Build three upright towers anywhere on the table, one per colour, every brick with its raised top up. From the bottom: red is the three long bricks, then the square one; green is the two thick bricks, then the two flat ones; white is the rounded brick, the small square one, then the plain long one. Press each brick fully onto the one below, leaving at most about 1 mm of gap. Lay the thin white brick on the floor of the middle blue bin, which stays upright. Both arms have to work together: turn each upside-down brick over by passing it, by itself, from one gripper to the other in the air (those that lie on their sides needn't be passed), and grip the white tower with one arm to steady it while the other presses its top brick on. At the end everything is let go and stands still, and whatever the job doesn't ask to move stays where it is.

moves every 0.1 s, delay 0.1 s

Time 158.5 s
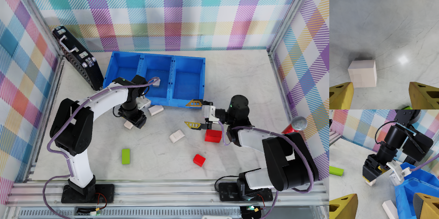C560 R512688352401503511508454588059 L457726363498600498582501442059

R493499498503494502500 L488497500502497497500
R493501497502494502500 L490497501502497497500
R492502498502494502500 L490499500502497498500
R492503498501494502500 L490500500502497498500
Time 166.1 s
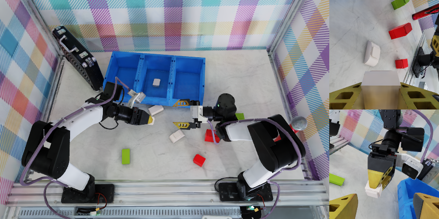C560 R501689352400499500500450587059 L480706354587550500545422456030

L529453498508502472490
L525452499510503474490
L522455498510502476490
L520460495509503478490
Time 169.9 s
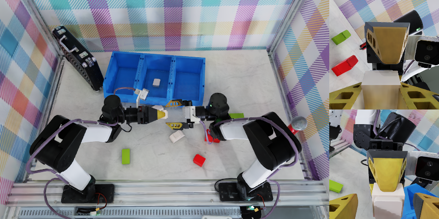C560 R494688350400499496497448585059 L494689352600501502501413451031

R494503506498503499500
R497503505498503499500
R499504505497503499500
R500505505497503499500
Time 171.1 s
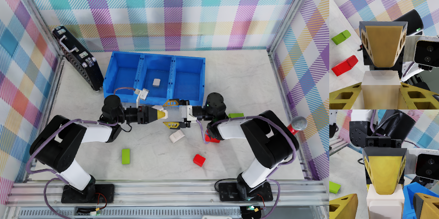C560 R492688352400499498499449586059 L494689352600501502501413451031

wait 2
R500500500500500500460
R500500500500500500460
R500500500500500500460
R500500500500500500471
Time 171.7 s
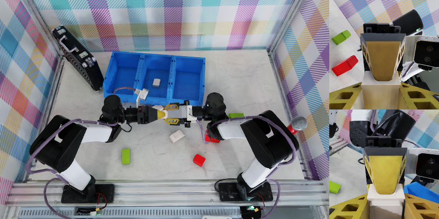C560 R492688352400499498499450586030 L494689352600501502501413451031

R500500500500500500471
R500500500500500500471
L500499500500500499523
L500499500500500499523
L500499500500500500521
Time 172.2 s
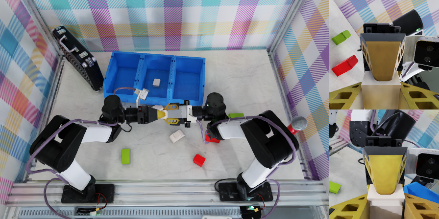C560 R492688352400499498499450586030 L494689352600501502501413451042

hold
hold
hold
hold
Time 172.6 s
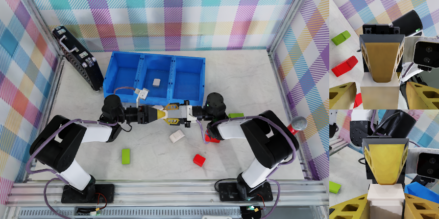C560 R492688352400499498499450586030 L495688352600500502501413450053

R508500500500500499490 L492501499
R515501500500500498490 L483502499
R519505499500500493490 L475506496502502504500
R522506496502499488490 L468513492503504508500
R518512493501498482490 L469521485507508514500
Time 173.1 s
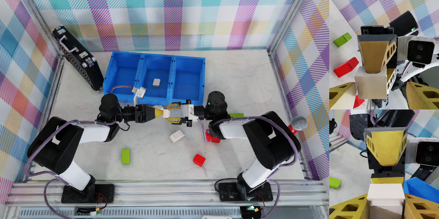C560 R495690353400503501499451587030 L491687353600501503502415448053

R512517492501496477490 L473531479507511518500
R509523490499496474490 L476537477506513521507
R510530489497497471490 L476540475506514523507
R512533487497498470490 L473541471506514524510
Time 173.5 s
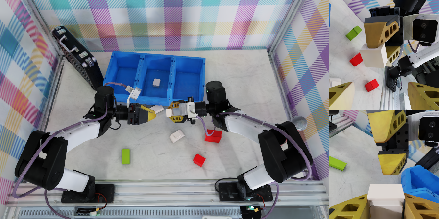C560 R497692355403524501488449585030 L485689351599516499511424436058

R512531485498497470490 L470540467507515524506
R512529485498497470490 L468540466508514525510
R512529487498497470490 L467540466507514526507
R512530489497498469490 L468540466506513526511
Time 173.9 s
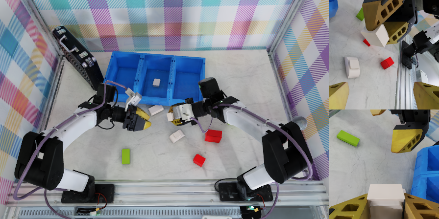C560 R499698354413550501474454585030 L479696347593537493519438424070

R513531489497498469490 L469537469505513525508
R513529489497498470490 L470534472506512524510
R514527490497499470490 L471529473507512523506
R514525492498499471490 L472526474508511522506
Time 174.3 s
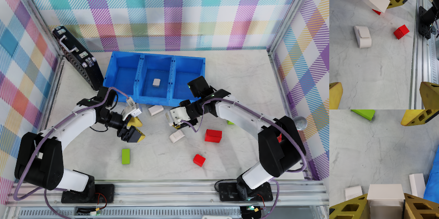C560 R501707353435576499459466585030 L471707341578562490524455414084

R514524492498499471490 L471525474508511522500
R515524492498499471490 L472528471506511522500
R515523493498500470490 L472533467504512523500
R516522493498500470490 L471534466504511524500
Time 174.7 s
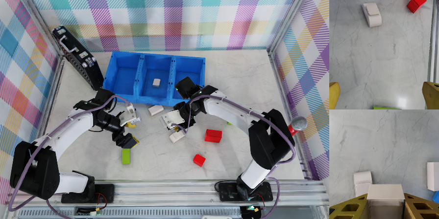C560 R502713352455589499451476584030 L465710339565575495523474406087

R517521493498501470490 L470533467504511524500
R517522492498501472490 L469532469505510524500
R517523492499501473490 L469532470504510524500
R516517492498502480490 L474527475501507519500
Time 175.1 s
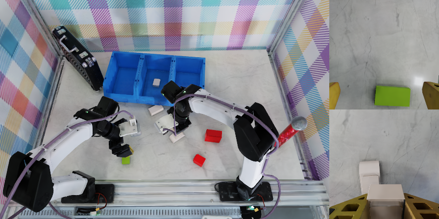C560 R503720352484599500444491583030 L458718333546589501516493402087

R514514492499502486490 L477526478500506517500
R511511493499502490490 L479525480499505514500
R508511493499501492490 L481525480498505513500
R507512492498500493490 L483522482498504511500
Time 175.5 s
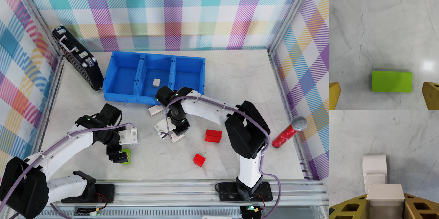C560 R505723352493600502444495583030 L454722330535594504512499401087

R507510492497500495490 L487520485498503508500
R507506493497501496490 L489519487497502506500
R506505493497501497490 L491519488497502505500
R506505493497501497490 L492519488497502505500
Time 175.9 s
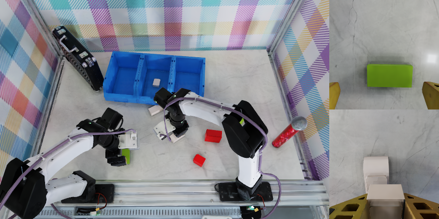C560 R505725351496600502444496582030 L452725329529595505511502401087

R506505492497501497490 L492519487496502505500
R505505492497501497490 L492517488495501504500
R505505492497501497490 L493514488495501503500
R506505493497500498490 L493513488494501503500
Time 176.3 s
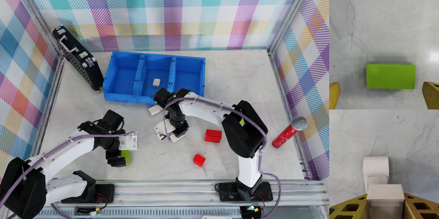C560 R505725351496600502444496583030 L452727329528596507510505401087

R506503494497500498490 L493513487494501503500
R505503495498500498490 L492513486494501503500
R504501497 L492513486494501503500
R503501498 L493510488494501503500
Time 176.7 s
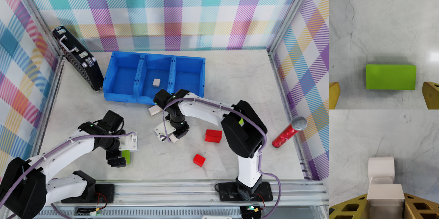C560 R506726350498600500444499583030 L451728328528596506509504401087

R502501499 L496506492496500502500
L497503494497500502500
L498502496
L499501497
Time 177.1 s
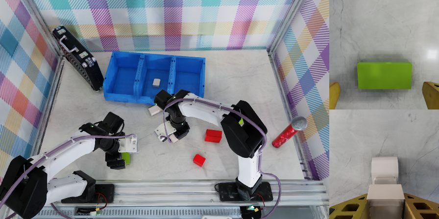C560 R506726350499600500444500583030 L451730327526596504508502400087

L499501497
L499501497
L499501497
L499501497
L499501498
L499500498
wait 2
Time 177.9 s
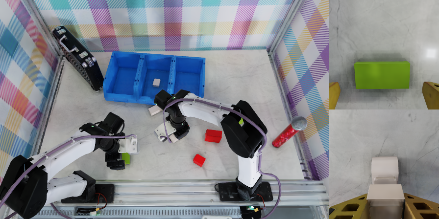C560 R506726350499600500444500583030 L450730326525597503508501400087

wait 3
R499503501 L502504501
R499506501500499500490 L503508501
R498507501 L503511502
R497506502 L504508505
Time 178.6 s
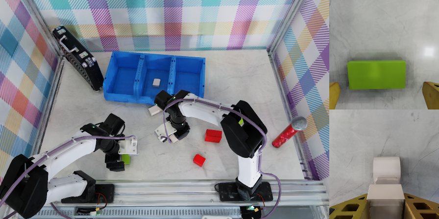C560 R507727349499600499444501583030 L450732324524597500508498400087

R497506503 L506506508503499497500
R496505503 L508505510504499497500
R496505503 L508507509503499497500
R495504504 L509508508503499497500
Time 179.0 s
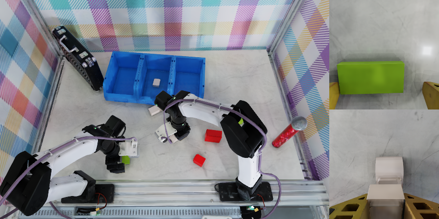C560 R507727349500600499444501583030 L450734324523597499508497400087

R495504504 L508505509503499497500
R496504504 L507502509504500497500
R496502503 L507500509504500497500
R497500502 L506499508503500497500
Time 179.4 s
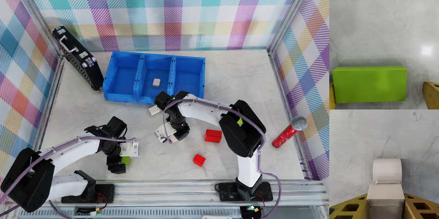C560 R507728349500600499444501583030 L450736324523597499508497400087

L505499507503500497500
L505499507503500497500
L505500506502500498500
L503500505
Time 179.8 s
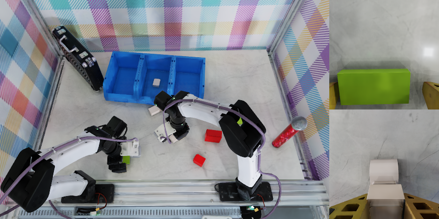C560 R506728350499600500444500583030 L451736325524597501508499400087

L502500503
L502499502
L501498501
hold
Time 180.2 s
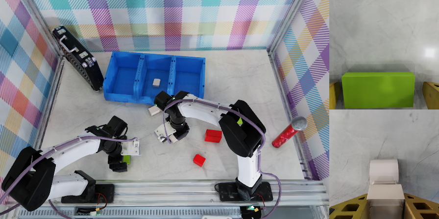C560 R506728350499600500444500583030 L451736326525597501508499400087

hold
hold
hold
hold
L502499500
L502499500
L502499501
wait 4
R501503500500500499490 L500499501501500499460
R501506499499500498490 L500499501501500500460
R502510497498500498490 L500499501501500500460
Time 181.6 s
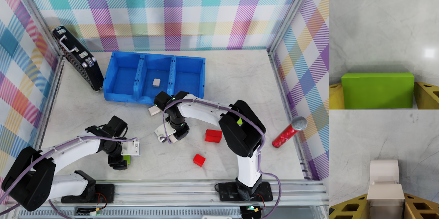C560 R506729350499600499444500583030 L452736326525597501508499400065

R504512496497500497490 L500499500500500500460
R506515495496501496490 L500499501501499500460
R508519493495501495490 L500499501501500500460
R510521492495501495490
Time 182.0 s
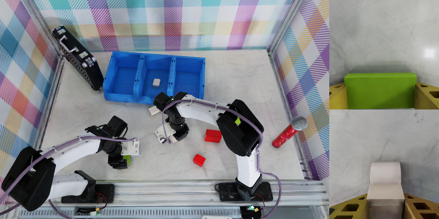C560 R506730349501600498443502582030 L452736326525597501508499400062

R512524490494501494490
R514528488493501493490
R516532486492501491490
R516532486492501491490
R516532486492501492490
R513525489494501494490
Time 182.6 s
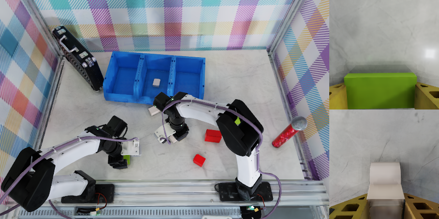C560 R506730349501600498443502582030 L452736326526597502508500400063

R510520492495501495490
R508516494497501496490
R507514495497501497490
R506511496498501498490
R504509497
R503507498499501499490
R502504499500501500490
R501502500
R500500501501501501490
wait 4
R500500501501501501530
R500500501501501501530
R500500501501501501525
hold
hold
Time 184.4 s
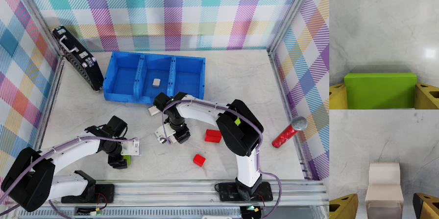C560 R506731349500600499443501582059 L452736326525597502508500400063

hold
R500491500 L499493499
R500484500 L499485499
R500472501500501502500 L502474501498498498490
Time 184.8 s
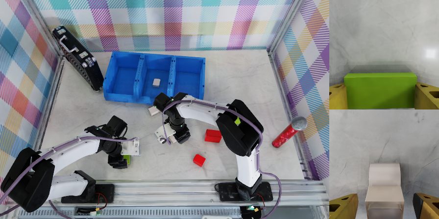C560 R506731349500600499443501582059 L452735326526597503508501400063

R500460501 L503468500494497497490
R501452501500503508500 L508471498488495493490
R504452499500504513500 L514475496483493489490
R507460496498505519500 L520481495479491486490
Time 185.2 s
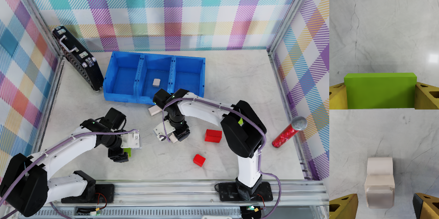C560 R505723351497600501444497583059 L455725331531595505510502401063

R509469494496506523500 L525484496476490483490
R507478492495506525500 L529484497475489481490
R499479496496505529500 L531482499475488480490
R494477498498504531500 L533481500476488479490
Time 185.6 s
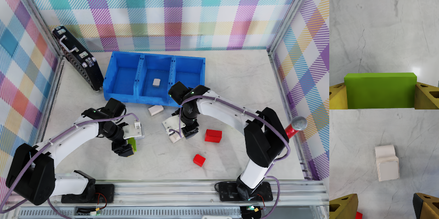C560 R511715349480598500453490588059 L461720333544590494518485403063

R492474501500504533500 L533479500475488478490
R491473501501504533500 L533479502476488478490
R491471502501504534500 L534477505476487477490
R490470503502504534500 L535476507477487477490
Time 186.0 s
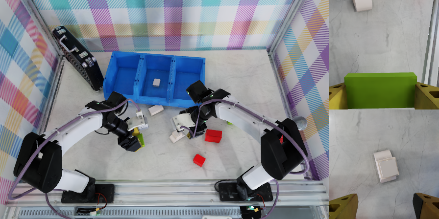C560 R514711348453588502466480592059 L471714335561577483525461411063

R491469503502504534500 L535475510478487476490
R491467503502504535500 L536474513478487476490
R492466503502504535500 L536474514479488476490
R492465503502504535500 L536473515479488475490
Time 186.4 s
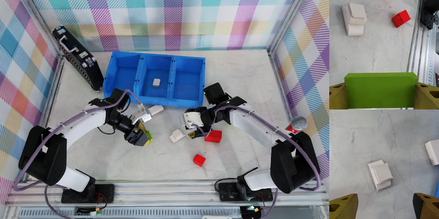C560 R516708348434575506478474594059 L478710337574564480527443422063

R493463503503504535500 L537472516480489475490
R494461503503504535500 L536473515479489475490
R495460504504504535500 L535477510478491476490
R496459503504504535500 L534479508478492476490
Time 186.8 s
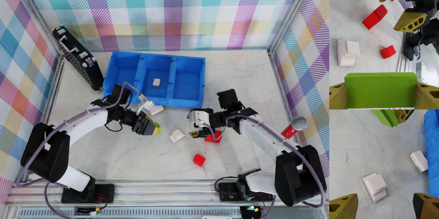C560 R517704348417555513495471596059 L488702344588545484525428436063

R498458503505503534500 L534477510479492476490
R499456503505503534500 L534474511481492476490
R500455504507503532500 L532472511483493476490
R499458503508501526500 L523473507489496480490
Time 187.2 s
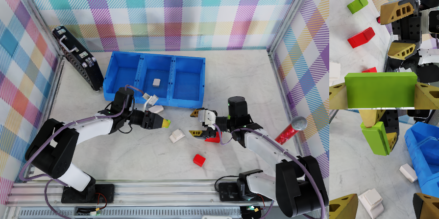C560 R518701348407531521513475596059 L497699347596524489517412456062

R497459503509499521500 L519475507491496482490
R495461504509499517500 L516477506493495485490
R496470503507499515500 L514484505493495487490
R496476501506499512500 L512489504494495489490
